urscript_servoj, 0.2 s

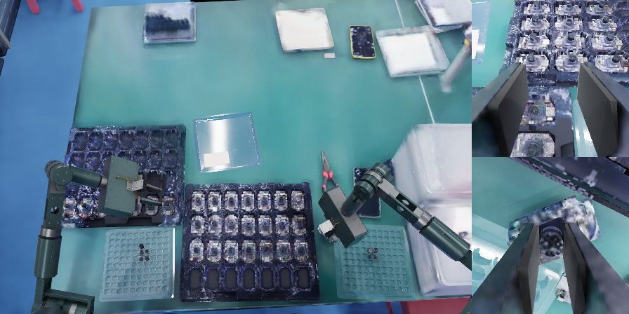R joints -49 44 37 -101 64 91 -69, 394 -329 46, -4 10 -99, 93 38 0, 15. L joints -112 -91 102 -100 -53 102 59, 488 178 157, -2 -75 -66, -100 3 0, 31. Camera 31 -48 1245, 46 -1 -89, -5 -100 -2
servoj([-0.8566, 0.7703, 0.6502, -1.7658, 1.1186, 1.5941, -1.1998]) # right
rq_move(208) # right
servoj([-1.9521, -1.5810, 1.7853, -1.7410, -0.9240, 1.7800, 1.0220]) # left
rq_move(155) # left

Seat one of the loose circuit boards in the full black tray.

servoj([-0.8441, 0.7648, 0.6578, -1.7813, 1.1296, 1.6101, -1.1818]) # right
rq_move(229) # right
